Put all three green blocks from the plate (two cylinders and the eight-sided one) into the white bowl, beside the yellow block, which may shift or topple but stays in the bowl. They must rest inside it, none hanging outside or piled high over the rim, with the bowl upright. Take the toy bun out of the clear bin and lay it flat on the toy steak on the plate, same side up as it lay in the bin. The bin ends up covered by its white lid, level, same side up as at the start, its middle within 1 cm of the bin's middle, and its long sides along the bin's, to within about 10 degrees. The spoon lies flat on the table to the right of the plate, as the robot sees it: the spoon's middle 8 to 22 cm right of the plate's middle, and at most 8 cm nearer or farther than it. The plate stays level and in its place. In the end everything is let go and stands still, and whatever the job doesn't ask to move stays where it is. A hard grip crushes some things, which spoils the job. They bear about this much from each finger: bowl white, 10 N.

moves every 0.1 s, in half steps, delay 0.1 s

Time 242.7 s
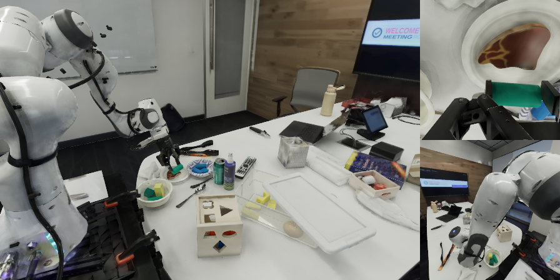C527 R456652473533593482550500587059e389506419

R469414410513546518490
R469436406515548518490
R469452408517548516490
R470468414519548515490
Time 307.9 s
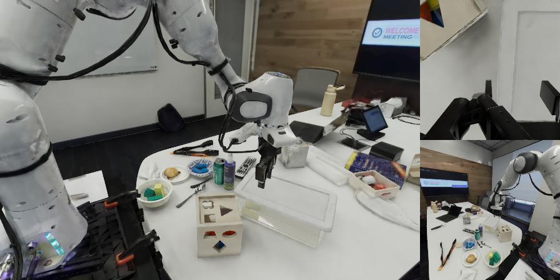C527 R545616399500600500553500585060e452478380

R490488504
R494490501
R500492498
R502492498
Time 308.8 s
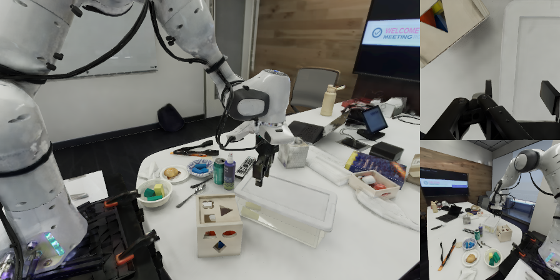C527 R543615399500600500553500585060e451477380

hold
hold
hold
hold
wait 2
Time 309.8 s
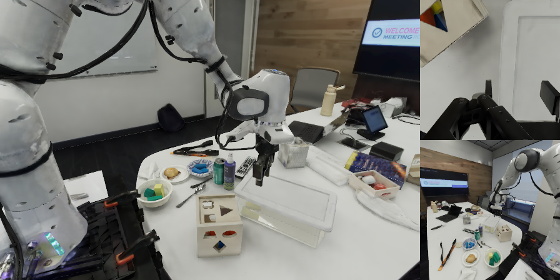C527 R543615399501600500553500585060e451477380

hold
hold
hold
hold
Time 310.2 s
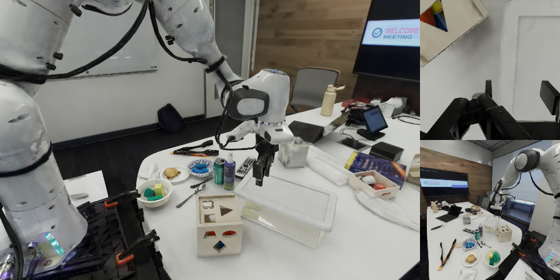C527 R543615399501600500553500585060e451477380

done
